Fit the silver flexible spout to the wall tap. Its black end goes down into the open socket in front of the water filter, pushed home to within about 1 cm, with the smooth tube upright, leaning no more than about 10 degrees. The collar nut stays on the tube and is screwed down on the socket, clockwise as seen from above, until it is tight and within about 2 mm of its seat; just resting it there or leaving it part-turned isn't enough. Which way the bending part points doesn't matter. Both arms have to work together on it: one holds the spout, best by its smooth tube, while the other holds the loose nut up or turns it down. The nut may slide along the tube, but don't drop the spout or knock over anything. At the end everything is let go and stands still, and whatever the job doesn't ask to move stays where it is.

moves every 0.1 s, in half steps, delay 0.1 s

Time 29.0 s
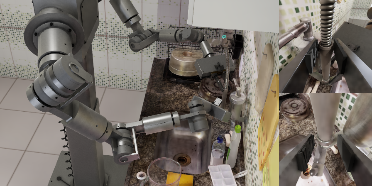C538 R598807598551564557574500433037e484779532 L599774598528532409404500471024e516774713 E500534

R505504505
hold
hold
hold
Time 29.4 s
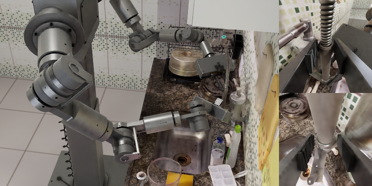C538 R599809599551564557575500433037e485778533 L599774598528532409404501471024e516774713 E500534

R500500500500500500495
R500500500500500500495
R500500500500500500494
R500500500500500500494
R500500500500500500494
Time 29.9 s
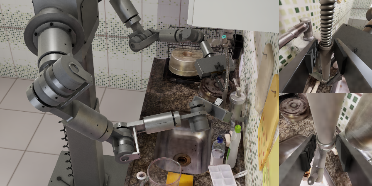C538 R599809599551564557575500433031e485778533 L599774598528532409404501471024e516774713 E500534

R500500500500500500495
R500498500500500500495
R500498500500508500507
R502500500500516500500
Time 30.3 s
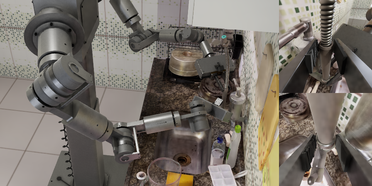C538 R599809599552564556574500432031e484778533 L599774598528532409404501471024e516774713 E500534

R500500500500520500500
R498500500500522500500
R498502500500522500500
R500500502500524500500
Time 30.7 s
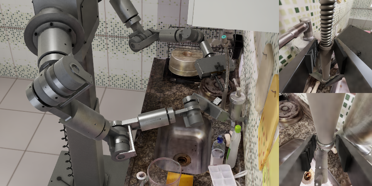C538 R599809599560564547562500422031e479779538 L599774598528532409404501471024e516774713 E500534

R500500502500524500500
R498500500502524500500
R498500500502524500500
R498500500500524500500
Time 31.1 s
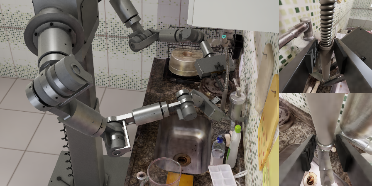C538 R600809599567564537548500412031e475780543 L599774598528532409404501471024e516774713 E500534

R498498502500524500500
R498498502500524500500
R498500502500522500500
R500500502500522500500e500490518
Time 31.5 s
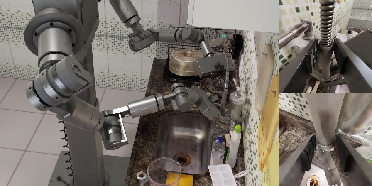C538 R600809599574564522529500404031e470777552 L599774598528532409404500471024e516774713 E500534

R500500502500524502500e506490513
R500498500500524500500
R500498502500524500500
R498500502500522500500
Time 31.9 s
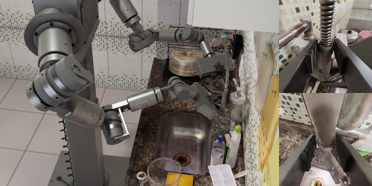C538 R600809599576564508510500401031e471775557 L599774598528532409404500471024e516774713 E500534

R498498502500522500500e517486510
R498500502500524500500e525484505
R502496500498524498500
R502496502500524500500
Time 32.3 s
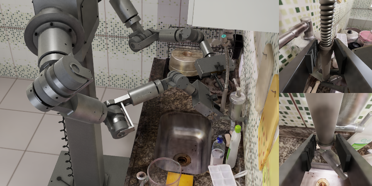C538 R600809599576564494492500400030e474771561 L599774598528532409404500471024e516774713 E500534

R501498504500522500500
R502496502500522500500e536472509
R500498502500520500500e539476503
R502496500500516498500
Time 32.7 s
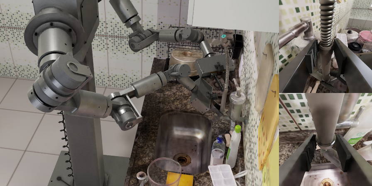C538 R599810599574565480474500403030e479765565 L599774598528532409404501471024e516774713 E500534

R502496500500508500500
R502496500
R500498500500500500514
R500498500500500500506
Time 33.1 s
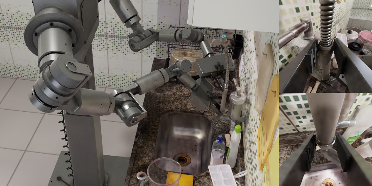C538 R600809599573564476469500405030e482762566 L599774598528532409404501471024e516774713 E500534

hold
hold
hold
hold
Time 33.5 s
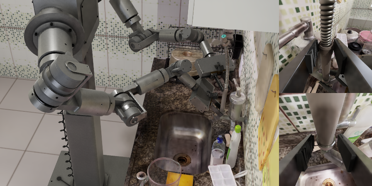C538 R600809599573564476469500405037e482762566 L599774598528532409404501471024e516774713 E500534

hold
R492490503
R483482506
R480482505500480500500
R480482503500462500500e462570443
R487498492500456500500e475570421
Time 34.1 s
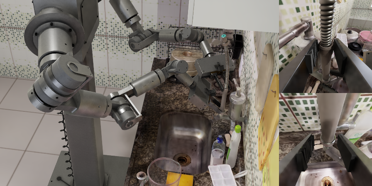C538 R597805601574564481476500403037e478766565 L599774598528532409404500470024e516774713 E500534

R499502490500452498500
R498504486500452500500
R500502486500452500500
R502502486500452500500
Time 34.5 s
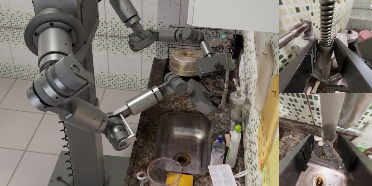C538 R595805600576564513517500402037e474779546 L599774598528532409404500471024e516774713 E500534

R504502487498452500500
R506502487498452500500
R506500487500452500500
R506500487500454500500
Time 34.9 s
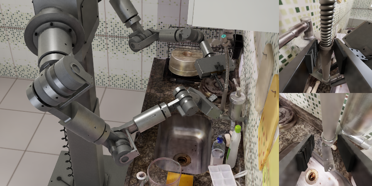C538 R596805599564564541554500416037e481782529 L599774598528532409404501471024e516774713 E500534

R509500489498456498500
R507498493500472498500
R505498493500488500500
R500502500
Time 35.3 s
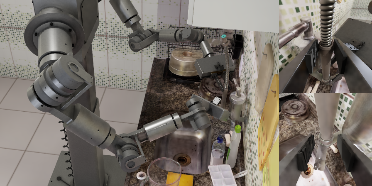C538 R597805597552564557574500433037e488780518 L599774598528532409404501471024e516774713 E500534

hold
R507508507
R512514514
R512514514
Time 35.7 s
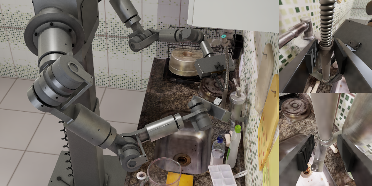C538 R598806598551564557575499434037e489779519 L599774598528532409404501471024e516774713 E500534

R510512513
R505506507
hold
hold
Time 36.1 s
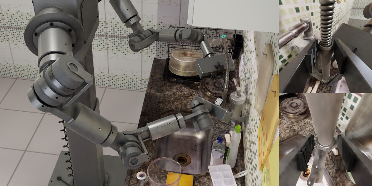C538 R599809600551565557575499434037e491778520 L599774598528532409404501471024e516774713 E500534

hold
R500500500500500500495
R500500500500500500495
R500500500500500500494
R500498500500500500494
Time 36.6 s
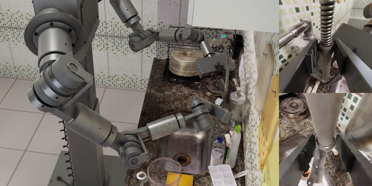C538 R599809600551564557575499434033e491778520 L599774598528532409404501471024e516774713 E500534

R500498500500500500494
R500500500500500500495
R500500500500500500495
R500500500500508500507
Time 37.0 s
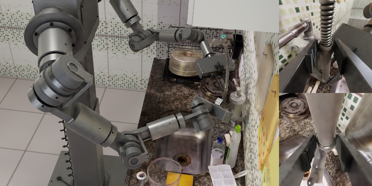C538 R599809600551564557575499434031e490778521 L599774598528532409404501471024e516774713 E500534

R500500500500516500500
R500498502502520500500
R500498502502524500500
R498500500500524500500
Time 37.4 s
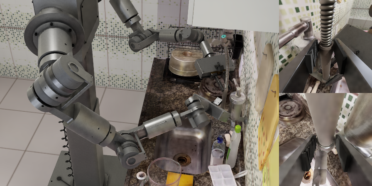C538 R600809600558564550566500425031e487780523 L599774598528532409404501471024e516774713 E500534

R498500502500522500500
R500498500500524500500
R498498502500524500500
R498500502500524500500
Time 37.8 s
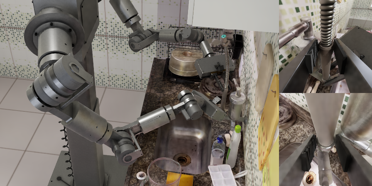C538 R600809600566564538550500414031e482781530 L599774598528532409404500471024e516774713 E500534

R498500500500524500500
R498498502500522500500
R501498504502522500500
R500500502502524500500
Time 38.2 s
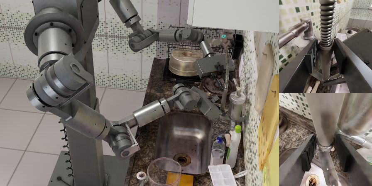C538 R600809599572564527536499407031e479781537 L599774598528532409404500471024e516774713 E500534

R498500502500524500500
R498498502500524500500
R498498502500524500500
R498498502500524500500
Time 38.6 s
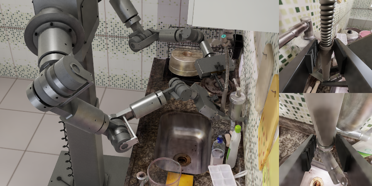C538 R600809599576564511515500401031e476778546 L599774598528532409404500471024e516774713 E500534

R499498504500522500500
R501498504500522500500
R500498502500524500500
R498498502500524500500
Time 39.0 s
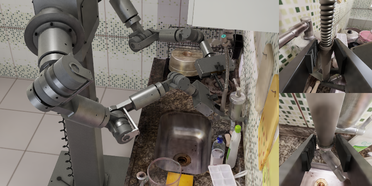C538 R600809599577564499499500400030e476774554 L599774598528532409404500471024e516774713 E500534

R500498502500522500500e526474517
R500498502500522500500e532470514
R502494500500524500500
R500496502500520500500
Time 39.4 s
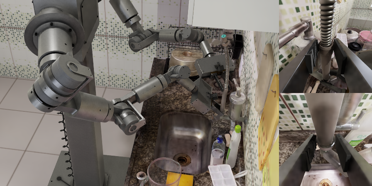C538 R600809599575564483478500402030e481768559 L599774598528532409404500471024e516774713 E500534

R502496502500516500500
R500498502500508500500
R501496504
R500498500500500500514e507500493
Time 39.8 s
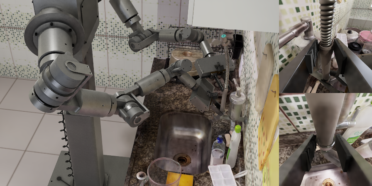C538 R600809599573564476469500405030e484763563 L599774598528532409404500471024e516774713 E500534

R500500500500500500506e507502493
hold
hold
hold
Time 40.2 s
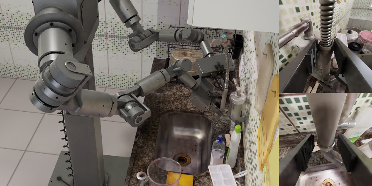C538 R600808599573564476469500405037e485763562 L599774598528532409404500471024e516774713 E500534

hold
hold
R490490503
R481482507
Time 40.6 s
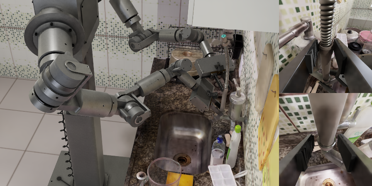C538 R599808599573564476469500405037e484764562 L599774598528532409404500471024e516774713 E500534

R480484505500480500500
R484486500500460500500
R489498491500456500500e477568416
R496504488500452500500e493556406
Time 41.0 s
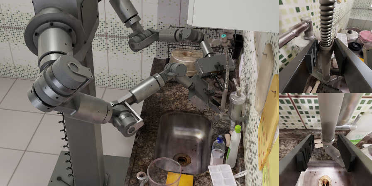C538 R596804601576564488485500401037e479771557 L599774598528532409404500470024e516774714 E500534

R500502486500452500500
R500504486500454500500
R502502488500452500500
R504502487500450500500
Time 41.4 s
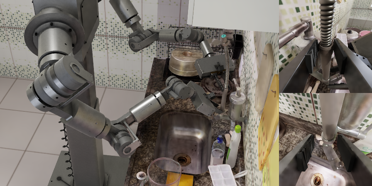C538 R595805600574564521527500404037e479781536 L599774598528532409404500471024e516774713 E500534

R506500487500452500500
R506500487500452500500
R507500489500454498500
R506500487498458498500
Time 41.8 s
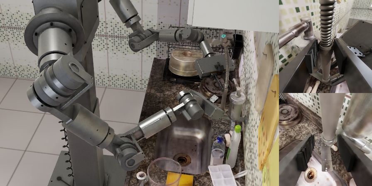C538 R596805598560564548562500421037e486781519 L599774598528532409404500471024e516774713 E500534

R505500491498472500500
R505498495500488500500
R502500500
R502500502
